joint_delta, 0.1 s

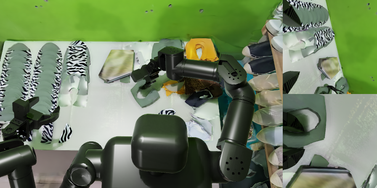R joints -94 -20 112 -91 -35 23 48, 432 59 32, -10 36 -93, 85 52 11, 41. L joints 48 29 86 -148 48 62 -53, 264 443 234, 76 -30 -57, -38 -93 -2, 94. Camera -24 45 1207, 32 1 -95, 1 -100 0

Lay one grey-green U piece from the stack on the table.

R508503503508505495495484
